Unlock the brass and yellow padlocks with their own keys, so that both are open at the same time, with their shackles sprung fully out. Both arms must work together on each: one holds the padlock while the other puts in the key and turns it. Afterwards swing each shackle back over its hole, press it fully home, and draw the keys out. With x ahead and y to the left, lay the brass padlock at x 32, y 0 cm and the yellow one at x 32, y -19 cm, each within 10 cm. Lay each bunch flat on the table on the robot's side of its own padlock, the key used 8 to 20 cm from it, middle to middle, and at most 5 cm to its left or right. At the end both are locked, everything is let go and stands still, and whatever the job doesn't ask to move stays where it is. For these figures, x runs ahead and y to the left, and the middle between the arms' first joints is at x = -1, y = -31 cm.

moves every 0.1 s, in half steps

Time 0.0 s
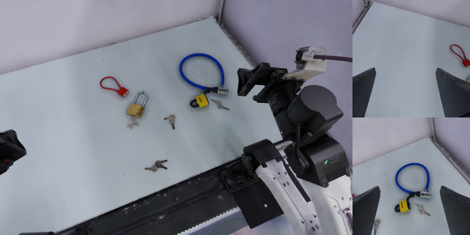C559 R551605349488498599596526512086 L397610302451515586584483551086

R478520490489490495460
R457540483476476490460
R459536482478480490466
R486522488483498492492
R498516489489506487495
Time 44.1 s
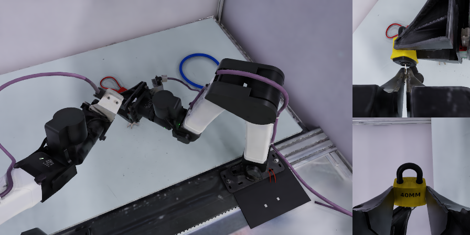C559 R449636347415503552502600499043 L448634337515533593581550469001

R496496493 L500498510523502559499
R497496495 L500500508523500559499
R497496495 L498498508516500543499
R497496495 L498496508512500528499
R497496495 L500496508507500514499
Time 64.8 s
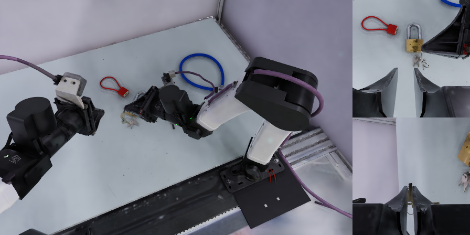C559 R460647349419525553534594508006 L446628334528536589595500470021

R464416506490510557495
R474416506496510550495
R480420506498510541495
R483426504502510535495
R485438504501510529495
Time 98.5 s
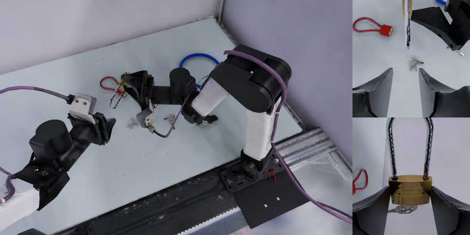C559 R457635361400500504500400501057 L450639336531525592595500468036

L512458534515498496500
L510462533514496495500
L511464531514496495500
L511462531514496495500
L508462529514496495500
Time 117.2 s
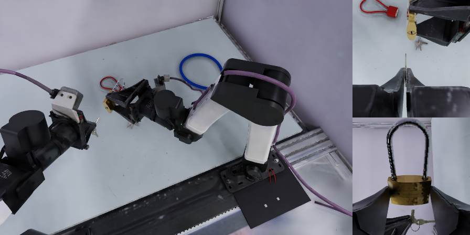C559 R451635348416503554503600498057 L442633326528542586595501469001

L447548440446506528499
L447562430439510524499
L447568421435514515499
L448568417433516506499
R483508494507496487490 L451564412433518494499
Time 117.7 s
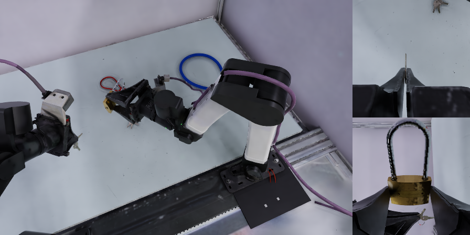C559 R451635348416503554503600498057 L428640317520571568595502470001

R468514488516492475490 L456560409438520483499
R468514488516492475490 L481544425453520482499
R459510484520488470490 L485540424461518472499
R455514481523486466490 L487534427465518465499
R463512483519488472490 L494524441473516467499
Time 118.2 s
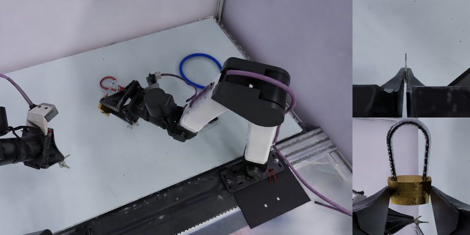C559 R446639346416511552517598507057 L419648307528582550594486470001

R460510480522484470490 L488526439477512459499
R458518478525482465490 L495522437483512453499
R448520475528478459490 L487524433489506442499
R443522472531476456490 L482526430494500439499
R445530470532474454490 L497524437504500439499
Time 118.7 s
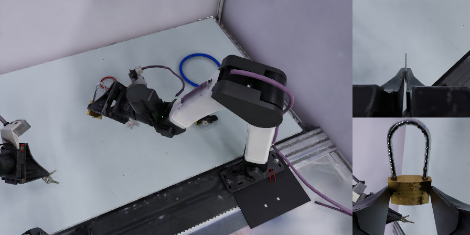C559 R437640343414521546536590526057 L406655297544578544590460480001

R450538469532472452490 L507522446513498439499
R452540470532472452490 L521530464515500446499
R453540472532470452490 L529534480516500452499
R453536472532470454490 L542538504513502464499
R454532470531468456490 L542540521510502474499
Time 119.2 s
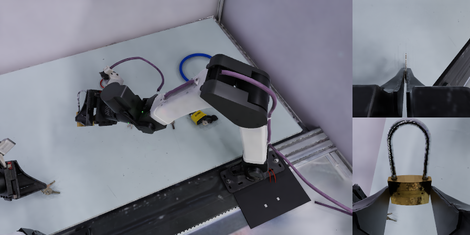C559 R427646339414535538550571549057 L403664292558565550580442482001

R456532471531466456490 L541538535509502481499
R456532469531464456490 L537538542506502485499
R458532469531464458490 L534522531504498484499
R460532470531462458490 L529508517502496482499
R460532468531462458490 L526500504500496484514
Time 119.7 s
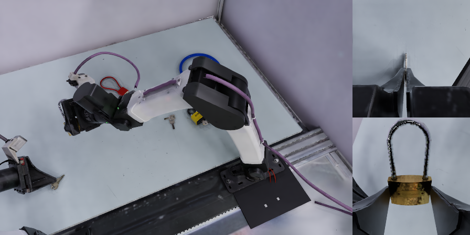C559 R417651335417547529552548570057 L405670298559562552579444477002

R462530468529460458490 L528498496498498483513
R462530468528460459490 L520476484496498483511
R464530469528458459490 L514454475493498480500
R468532470528458461490 L507426471494498482500
R473532469526458461490 L498402475497500489500
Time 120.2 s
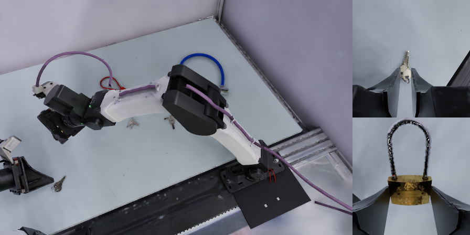C559 R407655331422559521542525587057 L403666297559561553579441481014

R488526474520468468490 L503412480500504492500
R486524474518466467490 L513408472498504500512
R482522473520464468490 L521410464495502503512
R476526474520462470490 L521412458494498517509
R484536472518462469490 L517416457495494528500
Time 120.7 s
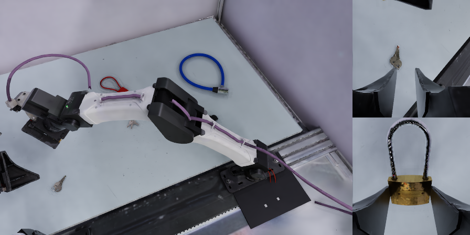C559 R399658329426565516529509595057 L401652295554563556583448479025

R505552472513468470490 L519432453494488534500
R512558476509474473490 L518444453492484533500
R521562482505484479490 L515452454494478534500
R516556485501490486490 L515462456495476530500
R511534488499494494490 L512478466491480519500
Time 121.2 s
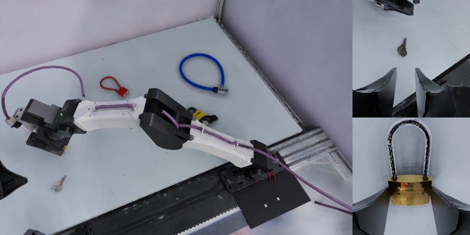C559 R398669327433573512517499599057 L401638289524572565597479487025

R509520488499494496490 L514484468492482515500
R509516488499496496490 L513490470493482511500
R515516487498496493490 L511490472497480514500
R515516487498496491490 L510494476498486510500
R518516486496496491490 L509496480498488508500
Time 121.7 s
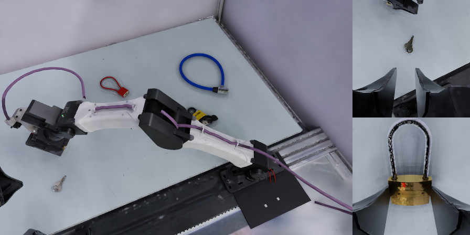C559 R397669327431571512516499599057 L402633285508572569600493496025

R520516486497496489490 L506500483497488503500
R520516486497496489490 L504500483497486503500
R520516486497496489490 L506496483500486508500
R519516488497498489490 L506496483502486509500
R519516488496498491490 L503500486499490506500
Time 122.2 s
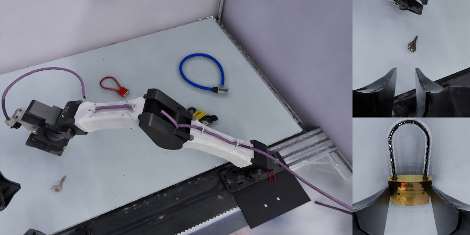C559 R397669327431571512516499599057 L403630283498570572600500502025

R519514488496498491490 L500506492498492501500
R517516490498498491490 L499510496494494499500
R514514493498500491490 L499510498
R512514495498500493490 L499508498
R511514497499500494490 L499508498
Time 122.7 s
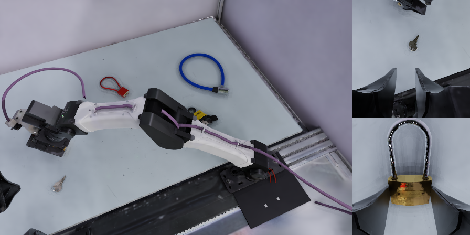C559 R398670326432572511515499599057 L403630282496570571600501505025

R509514496499500494490 L498506500
R509514498499500494490 L500504500
R509514498499500494490
R509512498499500494520
R509512498499500496520
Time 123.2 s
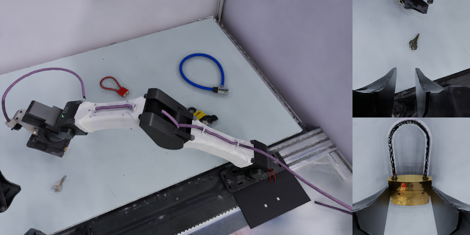C559 R399670325434574510514500599065 L403631282495571570600500506025

R506512499499500496519
R490498506
R483488512502504509500
R483488512502504509500
R483490512502504509500
R491466510502504509500
R502442511502504509500
R513420507502502509500
R523398506502502509500
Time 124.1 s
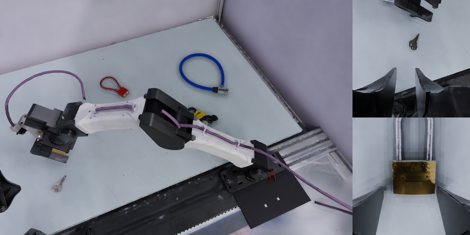C559 R404672323439579508513500599075 L403631282496571570600500506025

R543398517502508507489
R553404527502514509489
R565416538501520506492
R539430534502518509500
R539440544502522509500
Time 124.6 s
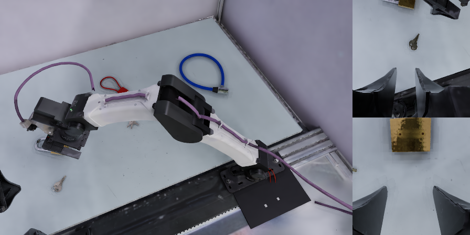C559 R417666322444583508515500599065 L403631282496571570600500506025

R547448551502524507500
R570454552501526502500
R546444550504524509500
R544436550503524511500
R546440548503524511500
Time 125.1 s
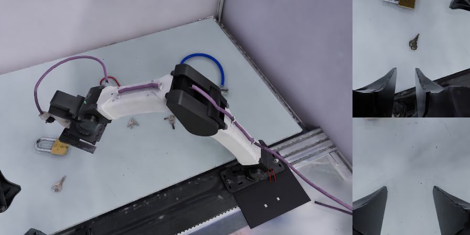C559 R431665327452587512525500597065 L403631282496571570600500506025

R564450548503526505500
R546452546504524507500
R548452549504524507500
R555456546503524505500
R573462548501526502500
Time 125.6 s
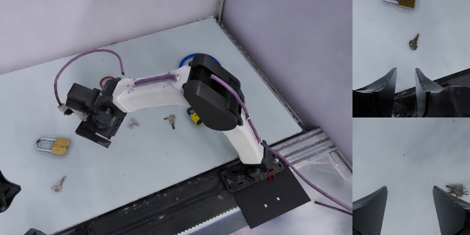C559 R445664331459590514533500594065 L403631282496571570600500506025

R553460544503524505500
R553460546503524505500
R555464544503524503500
R576470545500526498500
R560470541502522500500
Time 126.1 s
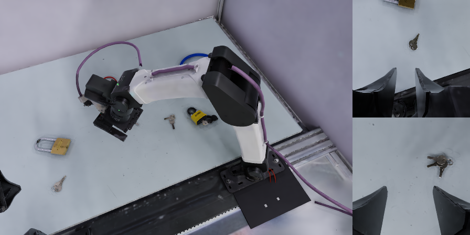C559 R459662336466593516543500590065 L403631282496571570600500506025

R560468541501522502500
R562470540501522502500
R578474542500524498500
R559474537502522500500
R559474537500522500500
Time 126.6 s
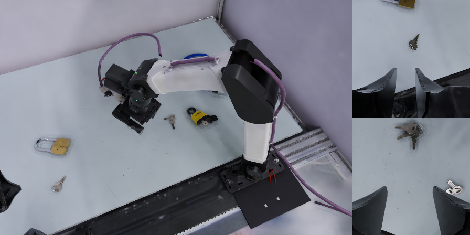C559 R472661341473595517552500585065 L403631282496571570600500506025

R564478534500522500500
R579482538499524498500
R564480534500520500500
R562478533500518500500
R565480530498518500500
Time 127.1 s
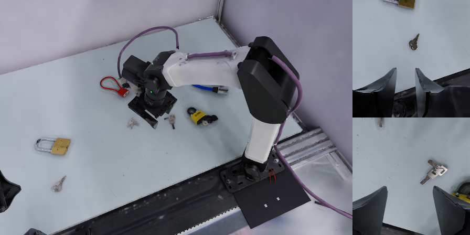C559 R485660345480597516561499579065 L403631282496571570600500506025

R581486532497520497500
R567484530499516498500
R567484530499514498500
R569486529499512498500
R579488529497514495500
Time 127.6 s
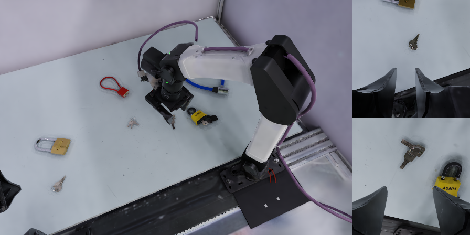C559 R500660349486598513570500572065 L403631282496571570600500506025

R569488529499512496500
R558486524499510498500
R547488519500506498500
R547490518500506498500
R543490517500506498500
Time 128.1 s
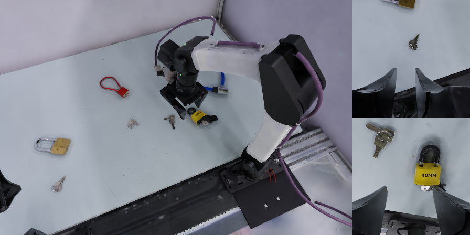C559 R510659352491599510574500567065 L403631282496571570600500506025

R536490515502506500500
R527490515
R525490514502504500500
R523490514
R521490513504504501500
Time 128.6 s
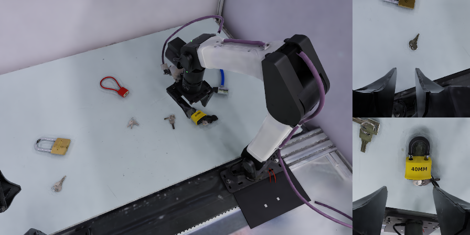C559 R515659353494599508577500564065 L403631282496571570600500506025

R521490515
R515490514
R511490513
R507492512
R506492510
